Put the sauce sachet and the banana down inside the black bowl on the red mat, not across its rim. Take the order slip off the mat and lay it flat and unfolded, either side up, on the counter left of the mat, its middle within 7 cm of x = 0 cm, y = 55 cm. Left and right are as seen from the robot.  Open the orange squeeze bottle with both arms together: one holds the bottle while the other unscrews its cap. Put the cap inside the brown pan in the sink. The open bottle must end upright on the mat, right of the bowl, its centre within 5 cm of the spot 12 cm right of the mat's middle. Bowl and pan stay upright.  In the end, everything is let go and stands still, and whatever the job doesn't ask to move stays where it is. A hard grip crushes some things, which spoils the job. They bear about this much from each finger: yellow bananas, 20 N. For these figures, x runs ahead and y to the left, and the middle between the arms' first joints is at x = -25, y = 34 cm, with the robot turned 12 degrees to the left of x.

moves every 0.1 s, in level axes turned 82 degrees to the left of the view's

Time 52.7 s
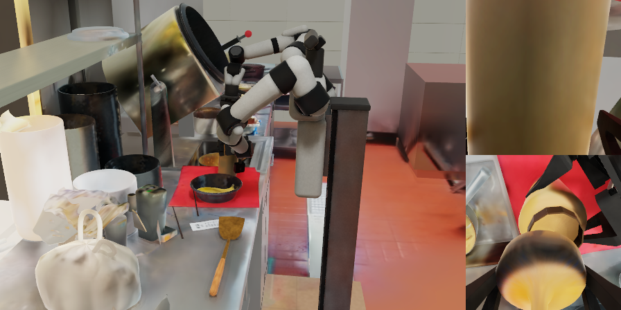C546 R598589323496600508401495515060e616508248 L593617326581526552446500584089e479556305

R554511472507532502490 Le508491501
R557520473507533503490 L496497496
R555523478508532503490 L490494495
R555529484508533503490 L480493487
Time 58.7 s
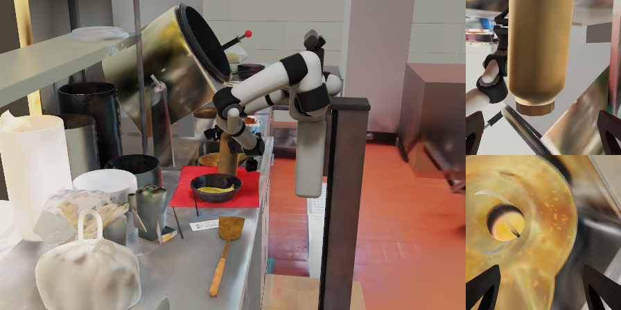C546 R667643347536585539564448556065e620557260 L571606312582526552446500584089e465539305

R498482470496501497500
R503493481497501497500
R501501489
R502501496
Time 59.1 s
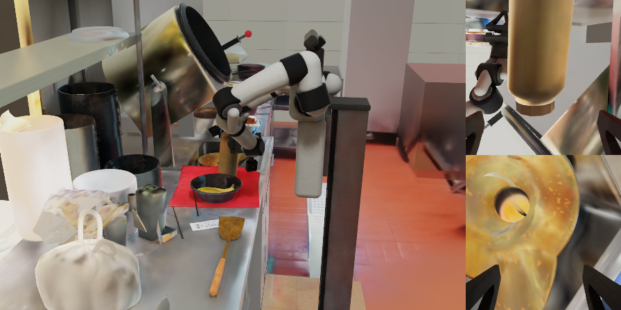C546 R667640342538585536563448557065e623549258 L571606312582526552446500584089e465539305

R501502496
R501501497
R501501497
R501501497
R502500498
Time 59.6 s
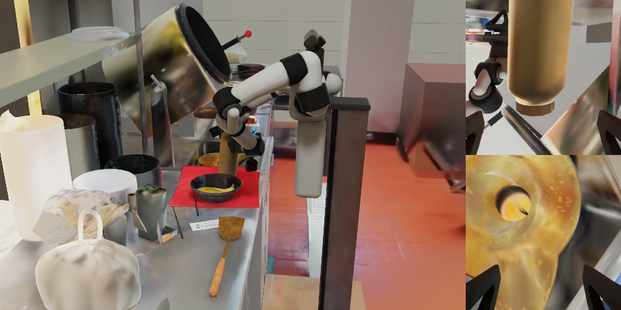C546 R667640341538585536563447557065e623549258 L571606312582526552446500584089e465539305

hold
hold
hold
hold
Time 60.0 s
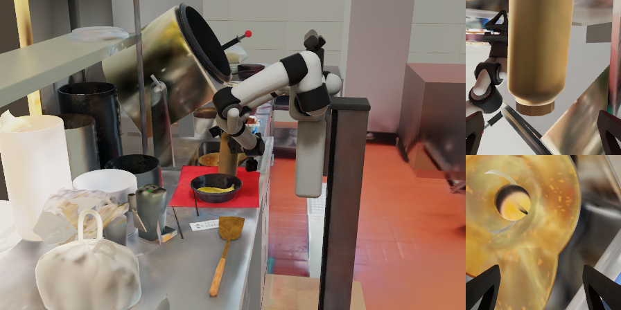C546 R667640341538585536563447557065e623549258 L571606312582526552446500584089e465539305

hold
hold
hold
hold
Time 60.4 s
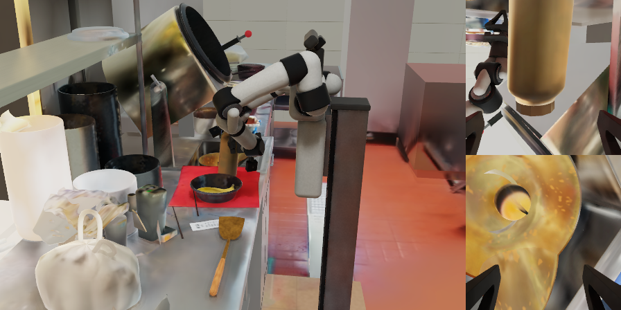C546 R667641341538585536563447557065e623549258 L571606312582526552446500584089e465539305

hold
hold
hold
hold
